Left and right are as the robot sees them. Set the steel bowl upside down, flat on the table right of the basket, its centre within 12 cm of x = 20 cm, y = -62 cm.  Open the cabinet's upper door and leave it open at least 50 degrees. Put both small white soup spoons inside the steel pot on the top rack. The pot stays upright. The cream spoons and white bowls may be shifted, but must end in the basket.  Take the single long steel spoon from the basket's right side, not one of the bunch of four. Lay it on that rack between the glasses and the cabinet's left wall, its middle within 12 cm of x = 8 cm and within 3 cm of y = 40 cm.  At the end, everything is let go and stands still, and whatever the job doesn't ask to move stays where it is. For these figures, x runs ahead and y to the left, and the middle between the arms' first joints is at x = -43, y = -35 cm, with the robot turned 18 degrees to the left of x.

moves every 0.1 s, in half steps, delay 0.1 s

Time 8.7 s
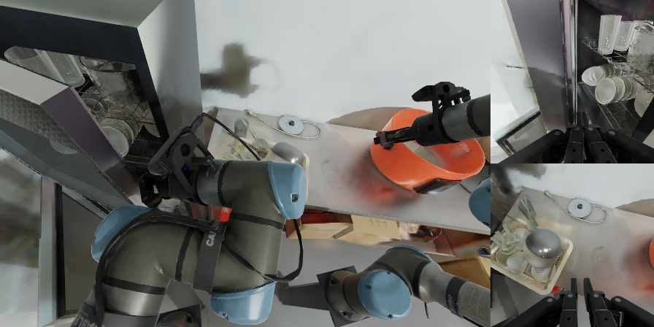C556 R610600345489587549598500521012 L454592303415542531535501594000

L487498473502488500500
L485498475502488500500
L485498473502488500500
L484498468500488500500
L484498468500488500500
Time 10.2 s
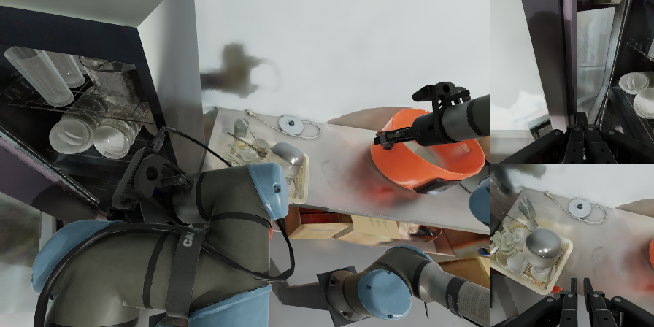C556 R610600345489587549598501521012 L443592283410543507508501600000

L482498476502490500500
L480500476500490500500
L479500473500488500500
L479500471500490500500
L479500473500488500500
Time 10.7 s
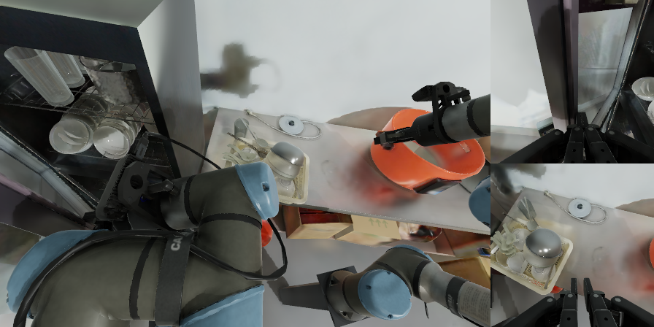C556 R610600345489587549598501521012 L439591278409542500501500600000

L479502471500488500500
L482500478500490500500
L482500478502492500500
L480500478500492500500
L477502473500490500500
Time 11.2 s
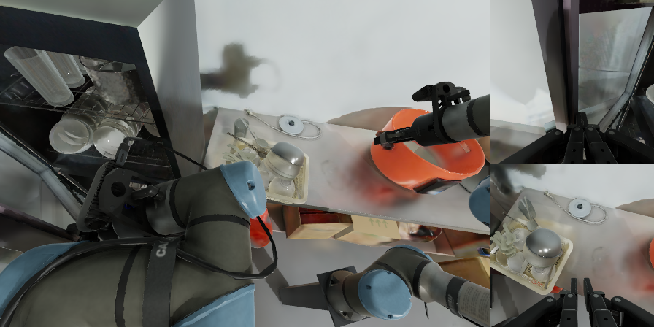C556 R610600345489587549598501521012 L435591273410542494493500600000

L477500473500490500500
L477502473500490500500
L476500475500488500500
L480500478500490500500
L480500480500490500500
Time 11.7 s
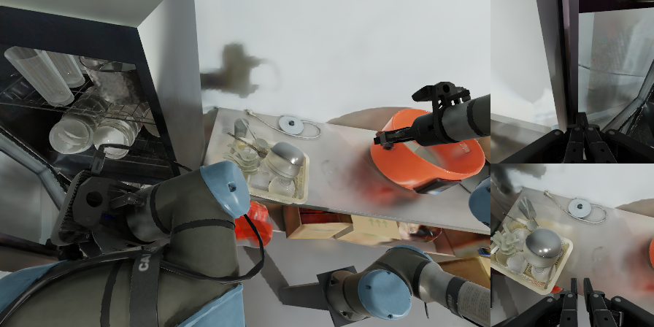C556 R610600345489587549598501521012 L430592267410542486485500599000

L478500479500492500500
L474500477500490500500
L474500477502492500500
L474500477502490500500
L474502477500490500500
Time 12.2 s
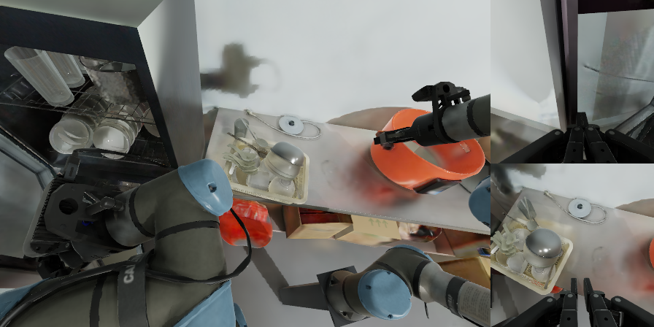C556 R610600345489587549598501521012 L424591262411542480478500598000

L480502480500490500500
L480502480500492500500
L478500479500494500500
L474500477500492500500
L474500479500492500500
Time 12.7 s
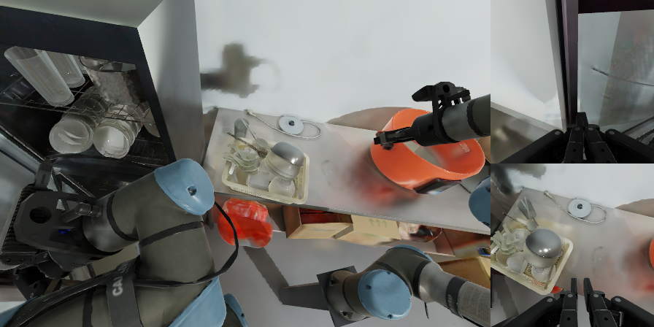C556 R610600345489587549598501521012 L419591258413542475472500596000

L474502479500492500500
L474502479500494500500
L478502479500494500500
L477500481500494500500
L475500481500494498500
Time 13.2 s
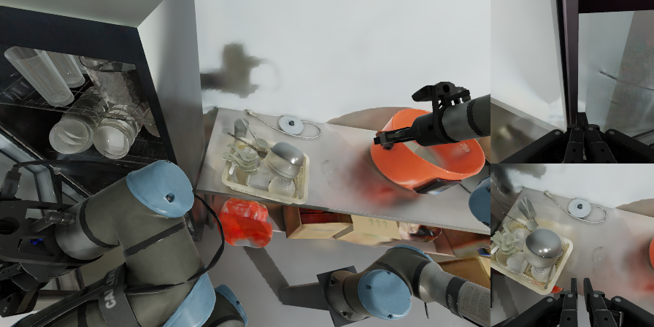C556 R610600345489587549598501521012 L413591253414542470467500594000

L473500480500494498500
L473502480
L473502480500494500500
L471502480
L475500483500494500500
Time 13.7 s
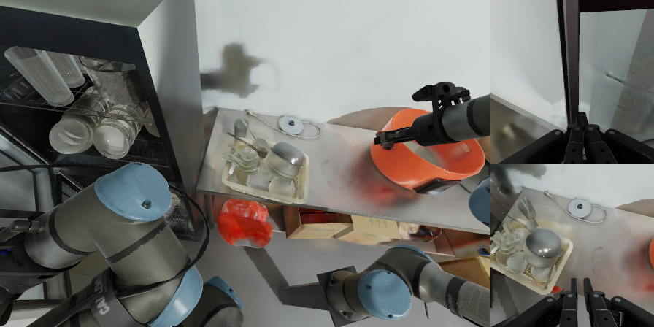C556 R610600345489587549598501521012 L407591249416543467463500593000

L474502485
L474500485500496500500
L471502484
L471502482500496500500
L471502482
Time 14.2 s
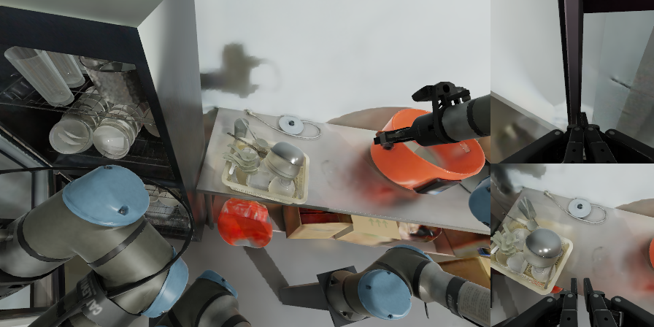C556 R610600345489587549598501521012 L402591246417542464461500592000

L471502482500496500500
L474502487
L474502487
L472502486
L468502486
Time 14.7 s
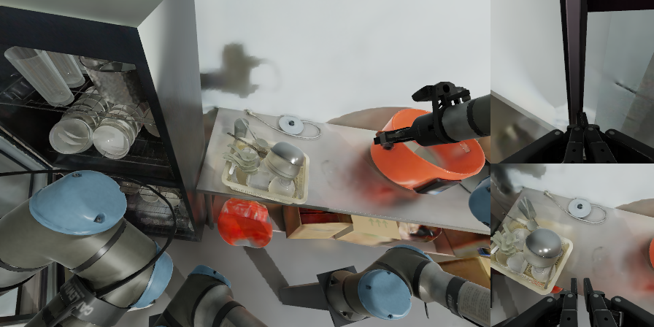C556 R610600345489587549598501521012 L396591242417542463459500591000

L468502488
L470502488
L470502486500502500500
L474502487
L472502488
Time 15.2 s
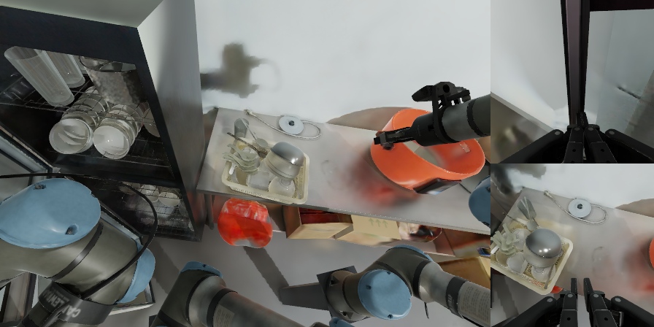C556 R610600345489587549598501521012 L388591239417542463460500591000

L471500490
L467502490500502500500
L467502490
L468500488500504500500
L467502490
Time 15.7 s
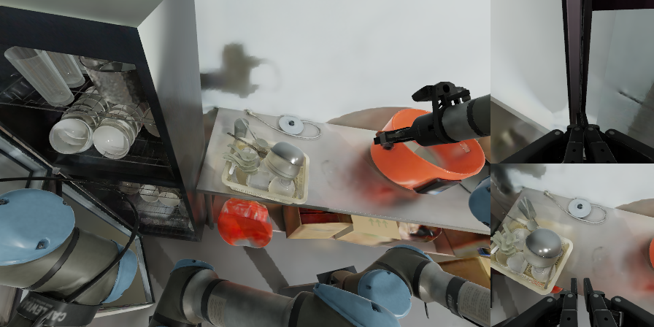C556 R610600345489587549598501521012 L382591237417542464461500592000

L474500489
L473502493500502500500
L471500492500504500500
L467500493
L467500491500504500500
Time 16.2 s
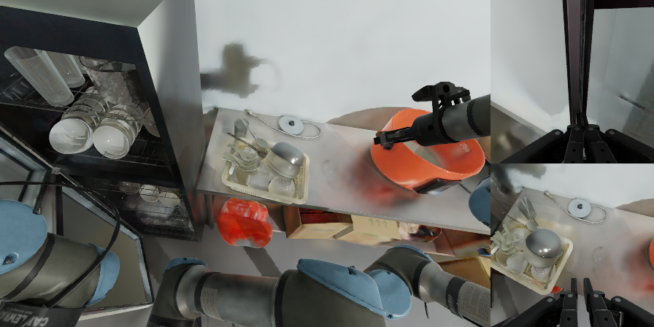C556 R610600345489587549598501521012 L375592235416542467463500593000

L467498491500504500500
L467498491500506500500
L471498494
L473498495502504500500
L471498494502504502500
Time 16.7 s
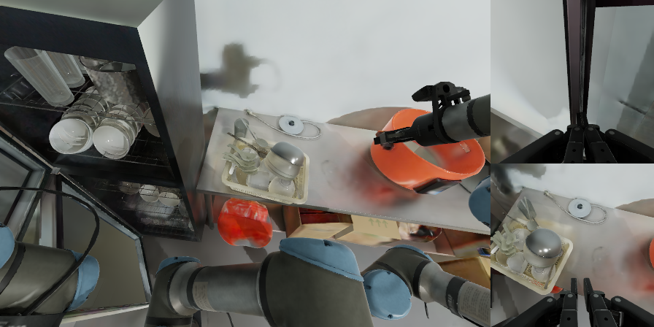C556 R610600345489587549598501521012 L368592233415543470467500594000

L467498493500504502500
L466500495500504500500
L466502495500506498500
L466498495
L471498494500504502500
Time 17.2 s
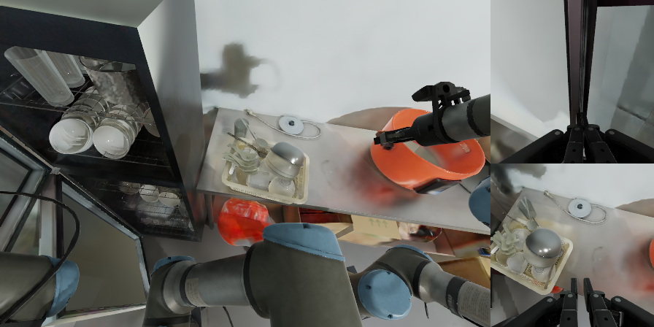C556 R610600345489587549598501521012 L361592232414543473470500595000

L472498497500504502500
L472498497
L472502499500504500500
L474498499500504500500
L478498498
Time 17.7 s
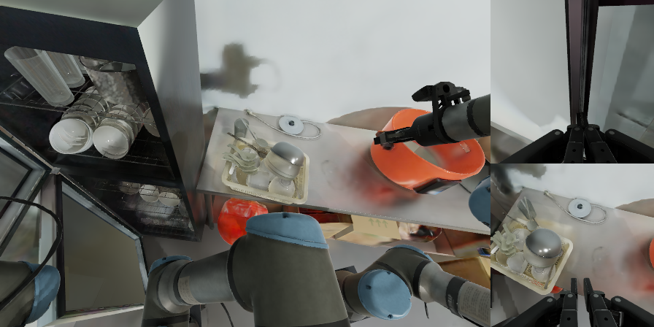C556 R610600345489587549598501521012 L355592232413542476473500596000

L478498498500504500500
L480498498
L482498498
L484498499500502500500
L486498499
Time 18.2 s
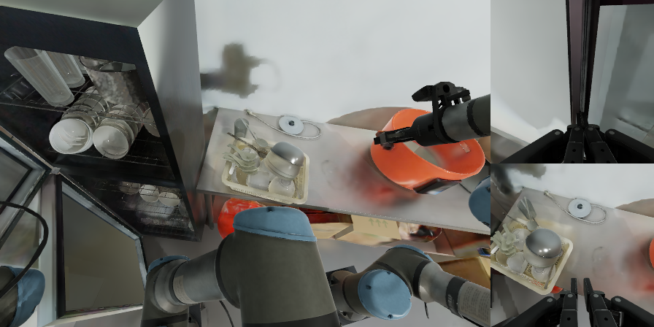C556 R610600345489587549598501521012 L350592232412542478475500597000

L488498500
L492498498
L502486500500502500516
L510476502500502500516
L516468501500500500516
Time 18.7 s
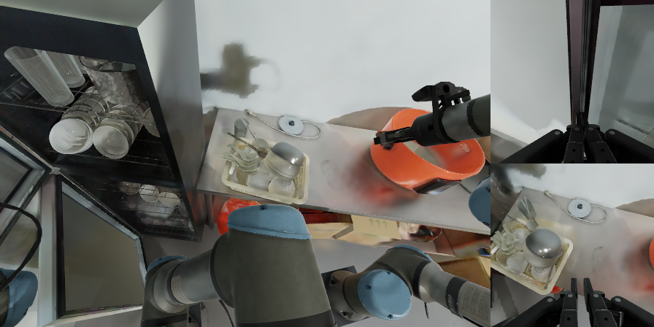C556 R610600345489587549598501521012 L349591232412543479477500597007

L510480500
L504488501
L500498500
hold
hold
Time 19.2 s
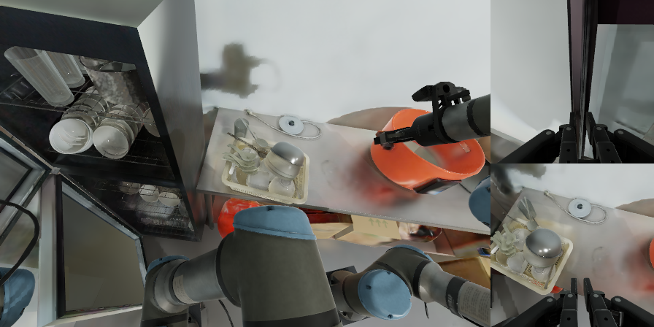C556 R610600345489587549598501521012 L350588232412543479477500597017

hold
L503502507500502500500
L506510530500506498500
L516524562503514494500
L528538597504520491500
L543550623502526488500
L561558646501532486500
L581566659501538484500
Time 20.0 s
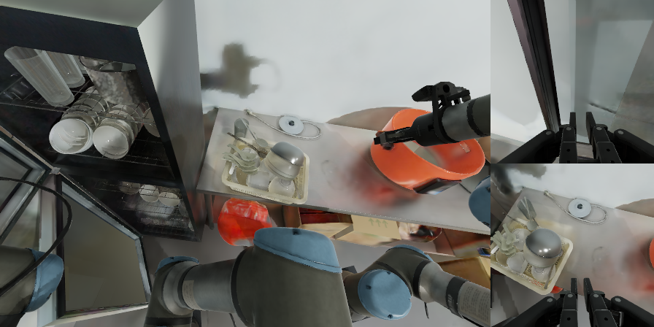C556 R610600345489587549598501521012 L356594250413548491490499599017

L602572667500542482500
L624576667498544481500
L646580661496546481500
L665580646494546480500
L679582629489548482500
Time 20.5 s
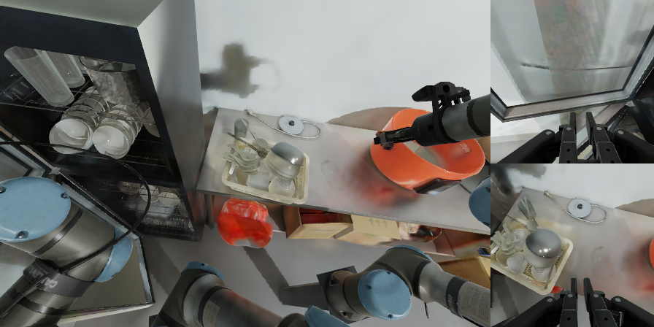C556 R610600345489587549598501521012 L382611287422560519523500597017

L687580608487548483500
L691578584487548485500
L688572561486544487500
L679566541485542491500
L665560522485540493500
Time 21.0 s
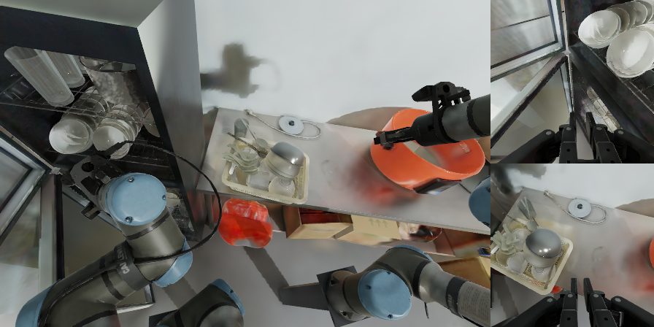C556 R610600345489587549598501521012 L424628308441571537557504582017

L646554506487536495500
L625546496489532496500
L600536491490526498500
L573526490492520498500
L544518492494510501500
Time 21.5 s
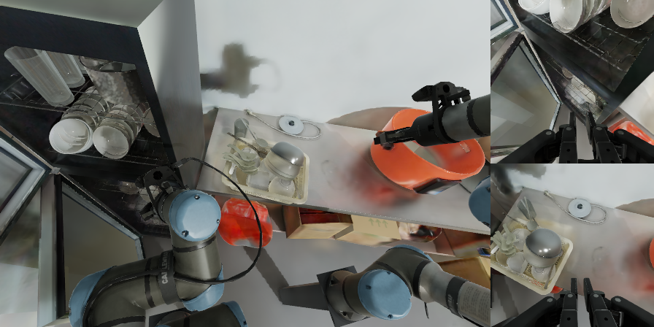C556 R610600345489587549598501521012 L453639309454577544576509564017

L519508496
L504504499
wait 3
L509498508500502498500
L529498528500508498500
L565498555499516496500
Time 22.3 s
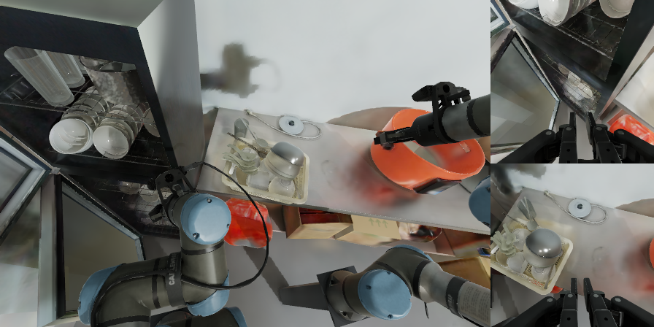C556 R610600345489587549598501521012 L458641309456578544578510561017

L602502581497526493500
L644508598496532491500
L683520605496536491500
L723536601493538493500
L753556582491540492500
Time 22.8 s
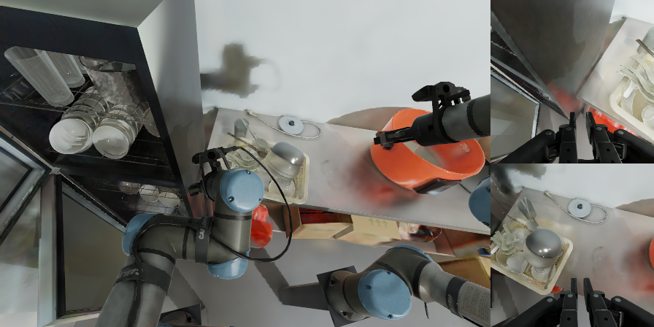C556 R610600345489587549598501521012 L487643328471581550590507542017

L776574556491542492500
L787588524491542494500
L782596494491538496500
L759600467491534496500
L718592451493528496500
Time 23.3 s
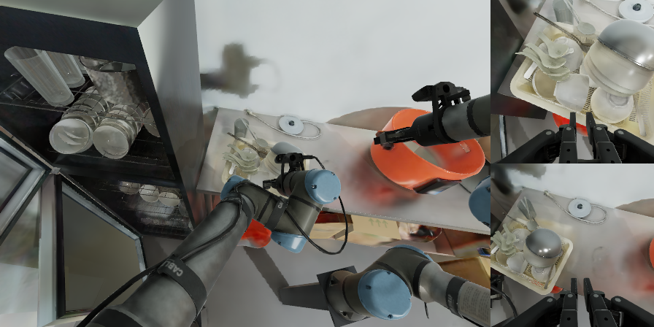C556 R610600345489587549598501521012 L548661336490586550599504512017

L667576447494522499500
L603548461498514500500
L546522483
L511506496
hold
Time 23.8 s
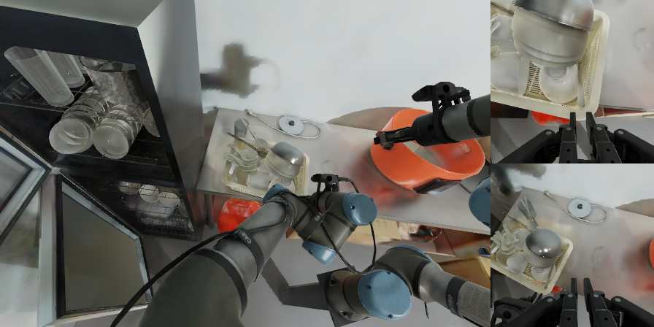C556 R610600345489587549598501521012 L577673328498587548600503499017

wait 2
L500508508
L500514518
L500518529
L502516531
L502516531
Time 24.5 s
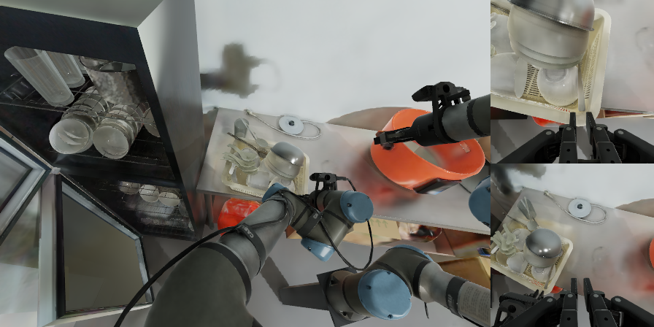C556 R610600345489587549598501521012 L577676331498588548600503499017

L501514527
L501514527
L500514529
L500516531
L500516529
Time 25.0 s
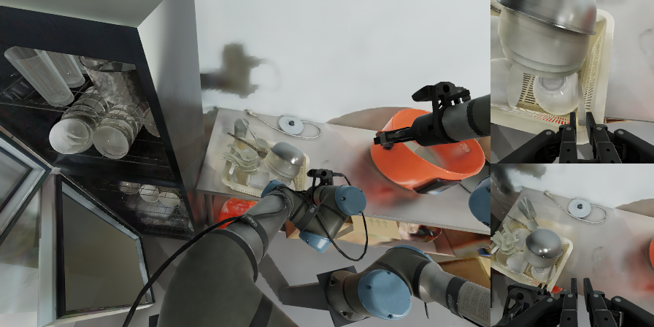C556 R610600345489587549598501521012 L577680337498588548600503499017

L501514525
L501512525
L500510520
L500510518
L501510515
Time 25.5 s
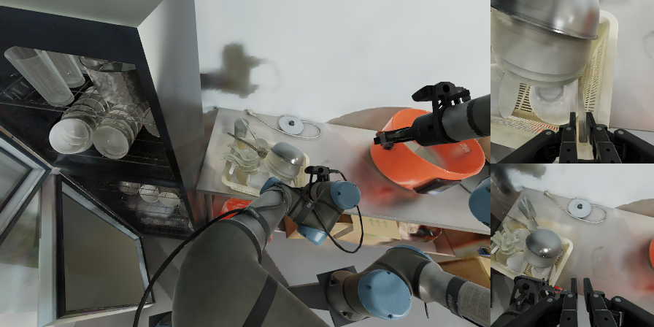C556 R610600345489587549598501521012 L577683342498588548600503499017

L501510515
L502510513
L502508513
L502508511
L502506509
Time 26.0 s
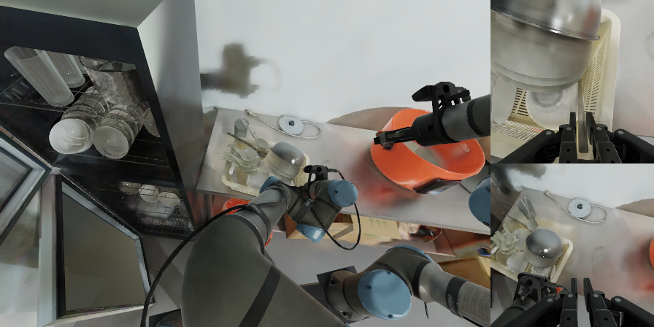C556 R610600345489587549598501521012 L577685345498588548600503499017

L501506506
L501506506
L501506504
L501506504
L501506504
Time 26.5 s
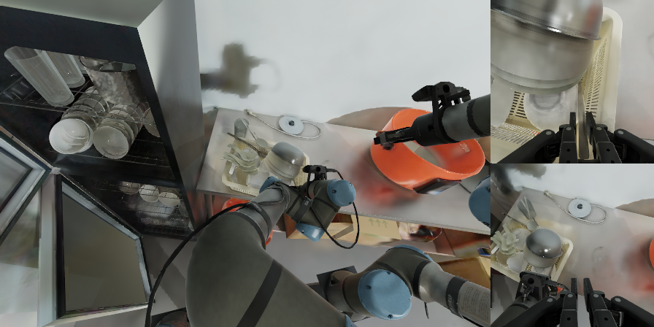C556 R610600345489587549598501521012 L577687346498587548600503499017

L501506504
L501506504
L502504502
hold
L502502502
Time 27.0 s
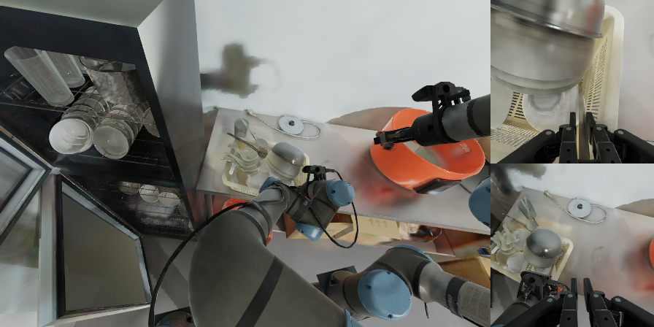C556 R610600345489587549598501521012 L577688346498587548600503499017

L502504502
L500506502
L500504502
L500506502
L500504502
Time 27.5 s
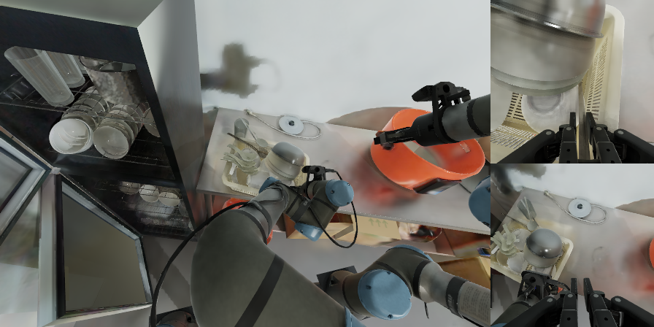C556 R610600345489587549598501521012 L578689347498587548600503499017

L500504502
L500504502
hold
hold
hold
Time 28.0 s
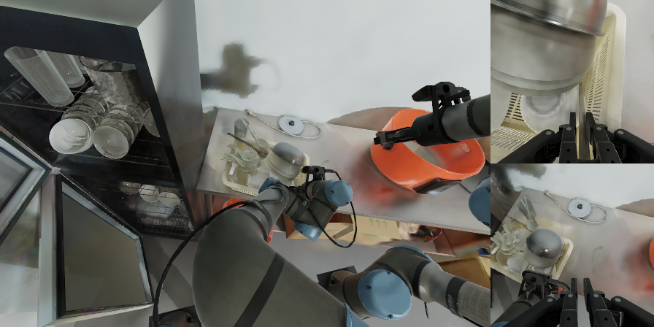C556 R610600345489587549598501521012 L578690347498587548600503499017

L500500500500498500483
L500500500500498500483
L500500500500500500484
L500500500500500500489
L500500500500500500489
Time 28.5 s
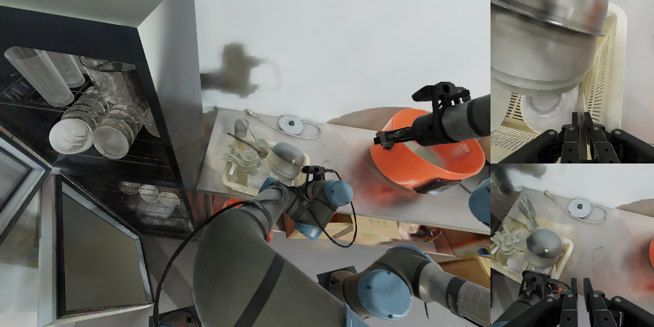C556 R610600345489587549598501521012 L578690347498588548600503499012

L498500500500498500489
hold
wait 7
L505494497496498491490
L507486493493494482490
L506480491491492474490
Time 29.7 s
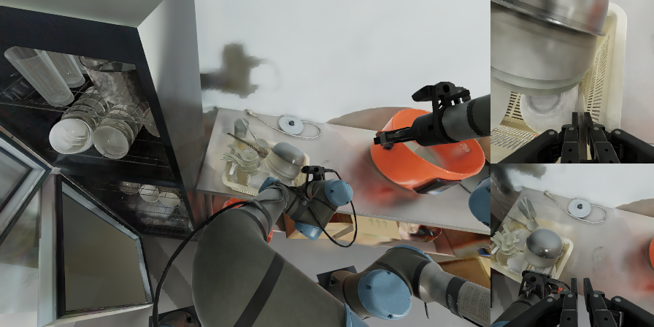C556 R610600345489587549598501521012 L578690347499588547600501500012

L500478492491490474490
L497478493491490472490
L499476494491490472490
L500480492493490474490
L502482492494490476490
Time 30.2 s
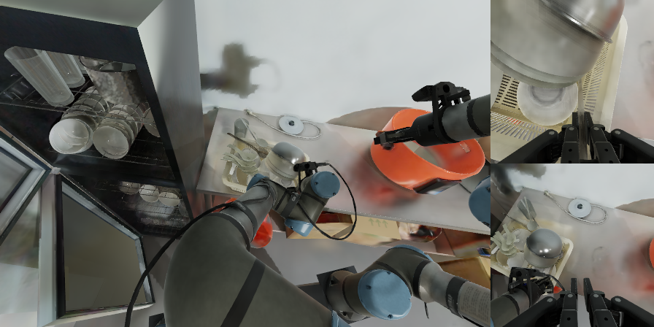C556 R610600345489587549598501521012 L578686344515590541598480508012

L502486492494490476490
L502484492494490476490
L502484492494488476490
L502484492494488478490
L502486492494488478490
